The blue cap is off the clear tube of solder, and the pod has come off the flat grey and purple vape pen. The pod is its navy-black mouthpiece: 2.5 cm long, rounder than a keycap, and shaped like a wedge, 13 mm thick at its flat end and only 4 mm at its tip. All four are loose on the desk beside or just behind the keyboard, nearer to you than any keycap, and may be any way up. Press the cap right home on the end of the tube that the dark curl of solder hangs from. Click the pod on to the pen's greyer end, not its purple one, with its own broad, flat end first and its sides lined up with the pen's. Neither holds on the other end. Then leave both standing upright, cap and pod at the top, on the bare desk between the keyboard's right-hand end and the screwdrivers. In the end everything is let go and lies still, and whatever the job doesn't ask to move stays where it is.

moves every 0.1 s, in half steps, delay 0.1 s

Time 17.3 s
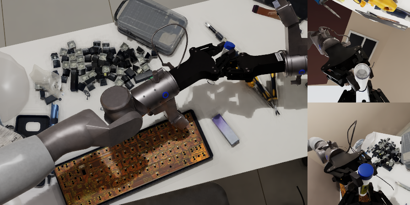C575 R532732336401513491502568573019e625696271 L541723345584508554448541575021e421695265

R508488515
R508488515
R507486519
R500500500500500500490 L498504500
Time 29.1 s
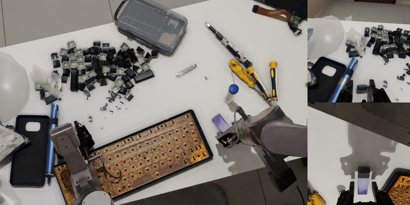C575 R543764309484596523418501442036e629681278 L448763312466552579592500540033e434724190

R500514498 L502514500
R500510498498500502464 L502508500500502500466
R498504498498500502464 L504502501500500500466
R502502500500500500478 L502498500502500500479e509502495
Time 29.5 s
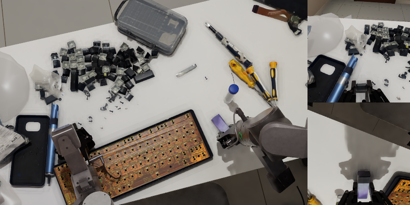C575 R542766309483596523418499442023e628681278 L448765312466552579592500539021e434724190

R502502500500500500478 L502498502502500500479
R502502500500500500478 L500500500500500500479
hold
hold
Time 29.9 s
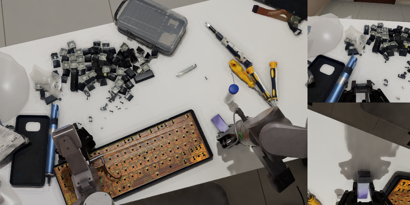C575 R542766309483596523419500442023e629680278 L449764312466551579592500539021e434724190

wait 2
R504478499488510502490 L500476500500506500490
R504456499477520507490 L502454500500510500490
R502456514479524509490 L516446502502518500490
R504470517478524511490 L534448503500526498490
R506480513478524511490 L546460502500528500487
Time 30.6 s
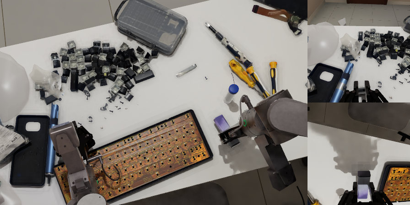C575 R543760307479598506411484457023e630678277 L453755312477552582596500527000e430722189

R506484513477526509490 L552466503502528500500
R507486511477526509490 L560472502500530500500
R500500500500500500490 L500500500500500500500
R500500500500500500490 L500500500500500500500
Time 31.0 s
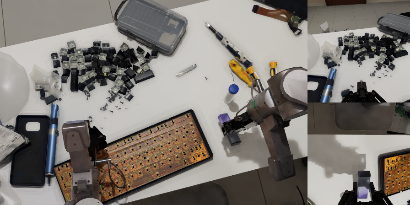C575 R545758309476597499407477471023e631676277 L460750313488551585599500514000e425720190

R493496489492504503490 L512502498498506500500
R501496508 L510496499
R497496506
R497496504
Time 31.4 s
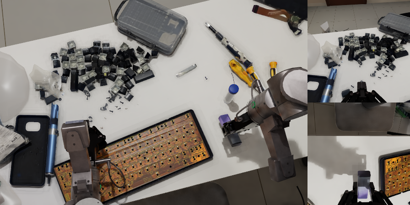C575 R544758307475597495407475473023e630676277 L461750313490552585599500512000e425720190

R497496504
R497496504
hold
hold
hold
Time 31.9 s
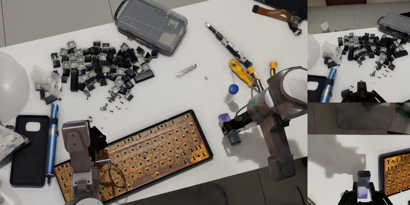C575 R544758308475597496407475473023e630676277 L461750312490552585599500512000e426721190

hold
L486506498500488500537
L472510496500474500537
L482510496498482500527
L486512496498486500508
L478512497500482500500
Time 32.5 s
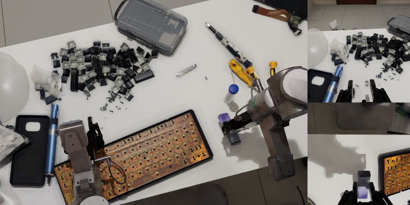C575 R544758308475597496407475473023e630676277 L457752312479552583597500525035e431723190

L480512497500480500500
L488508498500488500500
L490506499500492500500
L486506496500488500500
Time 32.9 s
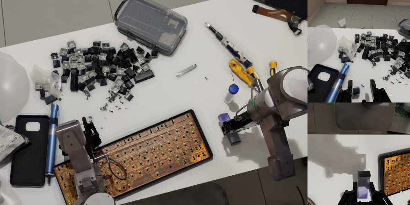C575 R544758308475597496407475473023e630676277 L454753312471551581594500534035e435725190

L484508496498486500500
L484508498498486500500
L484508498500488500500e539508493
L490504501500492500500e532506490
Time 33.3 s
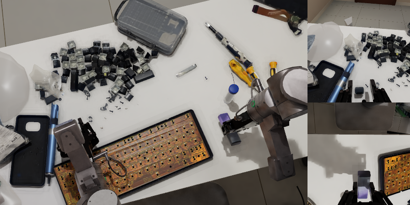C575 R544758308475597496407475473023e630676277 L451753312464551578591500542035e439726190

L495508495
L496504497
L496502497
L496502497
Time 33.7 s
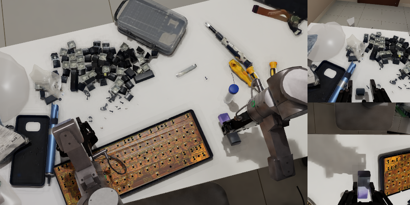C575 R544758308475597496407475473023e630676277 L451754312463552577590500543035e442727190

L498504498
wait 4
L500516498502502502500
L501528496504504503500
L503534494502506502500
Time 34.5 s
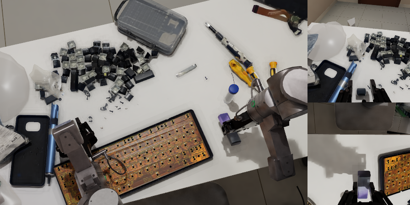C575 R544758308475597496407475473023e630676277 L450756311463551578590500543035e441726189

L503520496
L502516498
L502516500
L502518498
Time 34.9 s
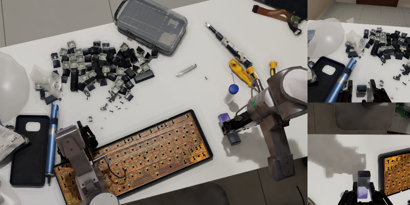C575 R544757308475597496407475473023e630676277 L450761311464550579591500542035e440725188

L502512498
L502512498
L502514500
L502516500
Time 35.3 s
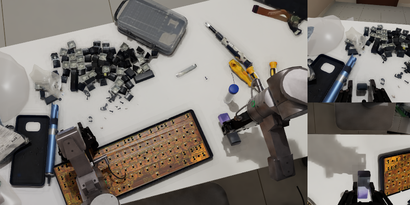C575 R544757308475597496407475473023e630676277 L450763311464550579591500542035e440725188

L504508501500502500464
L504502501500502500464
L502500500502502500478
L502498502502502500479
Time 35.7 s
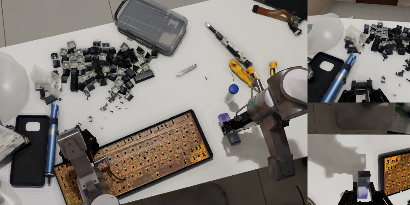C575 R544758308475597496407475473023e630676277 L451764311464549579591500541021e439725188

L502500500500500500479
L502500500500500500479
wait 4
R502496500489510507490 L502472500498508502490
R504492503476522511490 L504446501496514501490
R513492510475526509490 L523438505496522501490
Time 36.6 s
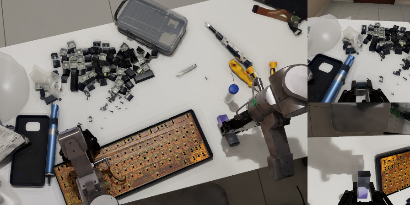C575 R543756307470595489407468483023e631676277 L452760311468551580593502536021e437725188

R513490510475526509490 L544446504494530503490
R509494507485516504490 L532466504495520503490
R511496510485516504490 L538470505495520503490
R505492505477522509490 L558472504492530503490
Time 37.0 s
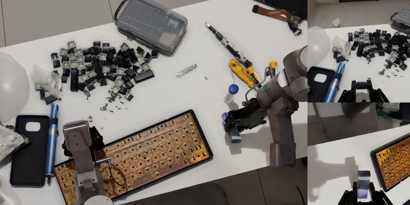C575 R544754308462590480408462501023e631675276 L459753311481555581598506519021e432723189

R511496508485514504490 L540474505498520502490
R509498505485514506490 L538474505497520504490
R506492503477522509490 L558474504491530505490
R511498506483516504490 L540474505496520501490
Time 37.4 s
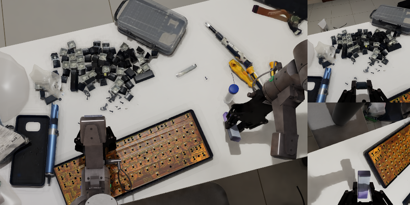C575 R544752309454584472412458520023e632674276 L470748311495559580600509499021e430724194

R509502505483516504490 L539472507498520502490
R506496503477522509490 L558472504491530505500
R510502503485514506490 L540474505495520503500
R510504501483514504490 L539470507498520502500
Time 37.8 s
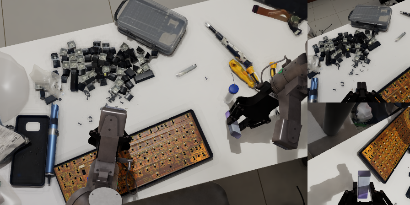C575 R545752310447579469416457534023e632674276 L478744312506562578598511484000e429725199

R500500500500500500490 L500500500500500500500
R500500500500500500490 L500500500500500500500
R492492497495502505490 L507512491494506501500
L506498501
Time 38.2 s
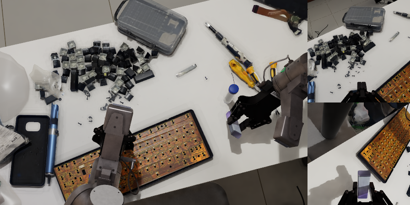C575 R545751310444576467418457538023e632674276 L481744312509564576597511479000e428725202

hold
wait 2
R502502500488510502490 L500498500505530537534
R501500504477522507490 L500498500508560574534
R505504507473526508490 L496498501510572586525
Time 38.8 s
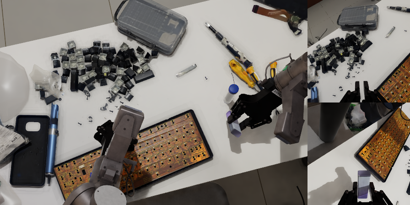C575 R545750310440572465423458548023e632675276 L481744311509565576585535460026e419719212

R505506505472524510490 L497494504512574586507e366348677
R505506505473524508490 L493494505514572589500
R505506505473524508490 L487492508517578599500e453256724
R505506505473524508490 L477494509519588612500e513214728
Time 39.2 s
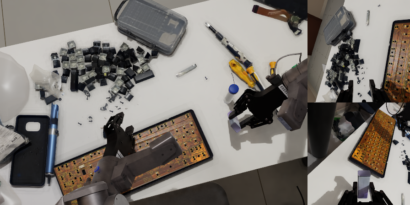C575 R545750312428559464436464568023e631676276 L485744310513565575537567436033e404693241

R505508505471524508490 L464496511521596624500e575190714
R505506505471526508490 L449498515524600637500e638182687
R505506505473526508490 L437496520525602643500e690198643
R506506503473524508490 L434488527522600636500e636282567
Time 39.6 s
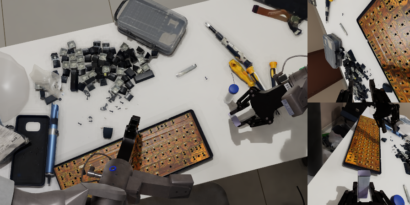C575 R545750313417546467453475585023e631678275 L488746309515566574455571446033e412660268

R508508501483514504490 L446484527520558588500e524418499
R506506501483514504490 L464490515518562585500e482488485
R501502504475520509490 L468494510522578604500e478494485
R506508503470524510490 L468490512527598627500e476494483
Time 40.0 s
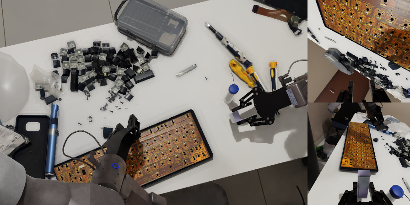C575 R546750315411537472466487593023e631679275 L486746309516568572420551470033e421643273

R504520501475522509490 L447494517519584614500e454492467
R504532499475520507490 L423494528511566596500e436494453
R500532498485512504490 L414496535500542571500e429496446
R503530496 L428504526487514537500e438502449
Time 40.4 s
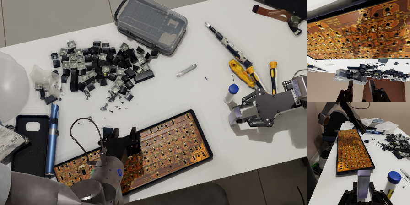C575 R546755315406528480479500598023e630682274 L478749308509576564400507506033e414642269

R500514500 L464514509478500511500
R500506498 L482518501479500503500
L487512504486500502500e474522480
Re499492508 L492512503490500503500e472538484
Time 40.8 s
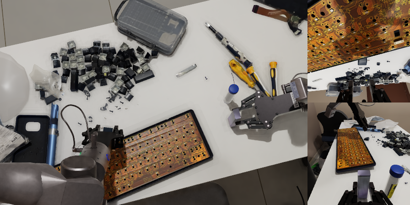C575 R546756315406528480479500598023e629683275 L472753309504585552400501506033e408643263

Re499492508 L500514502490500501500
L502514502492500501500
L502514502494500501500e490530497
L504516499492500501500e489536494
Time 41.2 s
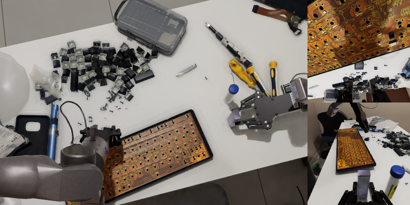C575 R546756315406528480479500598023e629682276 L471755309502588547400499507033e405647262

L502516498492498499500
L502508502
hold
L504500501
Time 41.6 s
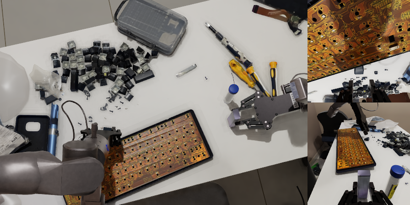C575 R546756315406528480479500598023e629682276 L471757309502590544400499506033e404651261

L504500499
L504500499
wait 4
L503514505502504498500
L505524509506506499500
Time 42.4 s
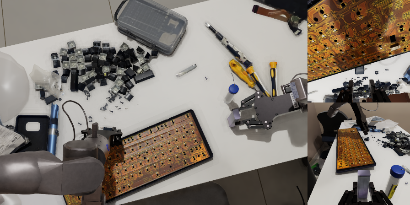C575 R546756315406528480479500598023e629682276 L473758309504589545400501507033e404652262

L497528506
L498518502502502500500e489532490
L498514502e484536486
L496516497
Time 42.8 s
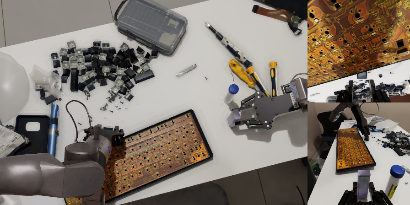C575 R546756315406528480479500598023e629682276 L473762310505588547400500510033e404656262

L498516498
L496516497
L497516495e493524491
L497514495e491524489
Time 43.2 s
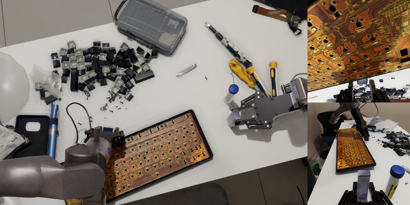C575 R546756315406528480479500598023e629682276 L473765309505588547400500510033e403660261

L498508498500500500467
L498502500500500500467
L496500501500500500479
L496500501500500500479
